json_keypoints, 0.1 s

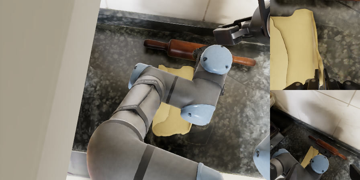R 378 -317 618, 48 -1 -88, -2 -100 0, 88. L 401 -325 75, 1 0 -100, -50 -86 0, 10. Camera 118 12 1336, 29 -12 -95, -39 -92 0
{"right": {"points": [319.8, -316.3, 723.5, 378.5, -263.6, 618.2, 376.8, -371.2, 618.5]}, "left": {"points": [400.1, -324.6, 195.1, 393.2, -337.7, 75.1, 408.3, -311.8, 75.1]}}

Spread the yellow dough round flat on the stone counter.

{"left": {"points": [395.0, -332.3, 187.3, 387.7, -344.7, 67.3, 402.5, -319.3, 67.3]}}
